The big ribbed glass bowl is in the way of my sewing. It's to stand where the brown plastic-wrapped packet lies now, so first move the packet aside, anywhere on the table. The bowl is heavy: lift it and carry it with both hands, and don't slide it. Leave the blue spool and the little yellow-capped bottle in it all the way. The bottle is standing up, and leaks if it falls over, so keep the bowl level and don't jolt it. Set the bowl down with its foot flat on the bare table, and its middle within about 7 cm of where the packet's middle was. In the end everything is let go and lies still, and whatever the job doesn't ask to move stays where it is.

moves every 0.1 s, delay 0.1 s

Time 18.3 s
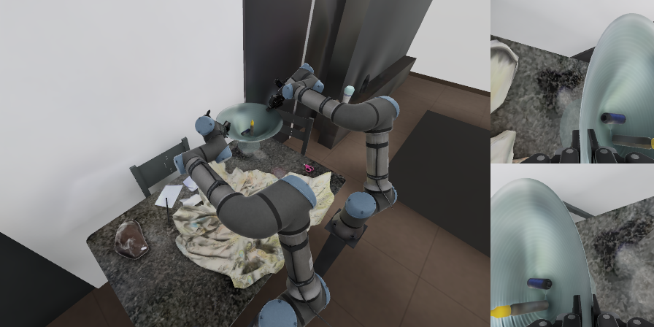C546 R531682541432570478552567554011 L474681480518570569551434554010

R437476433 L438478432
R437477432 L438479431
R438479431 L439481430
R439481430 L440483430
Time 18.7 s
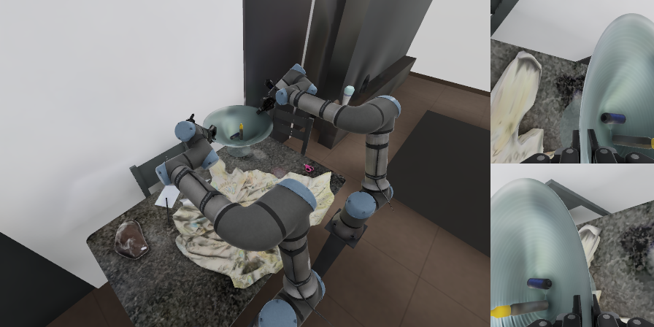C546 R516677525432570478552567554011 L458676464518570569551434554010

R440485429 L441486429
R441487429 L442489428
R442491428 L443493427
R443493427 L443495426
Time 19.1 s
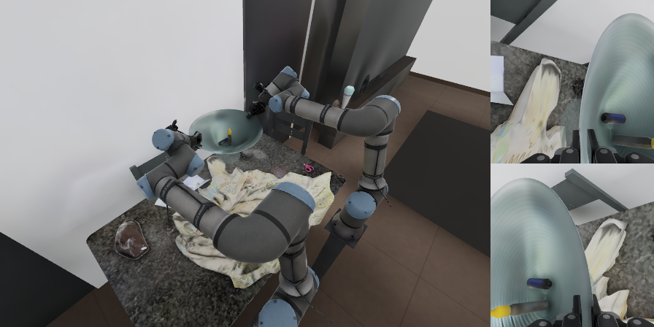C546 R501674508432570478552567554011 L444673447518570569552434554010

R444495426 L444497425
R445496425 L445498424
R446496424 L446498423
R446497424 L447499423
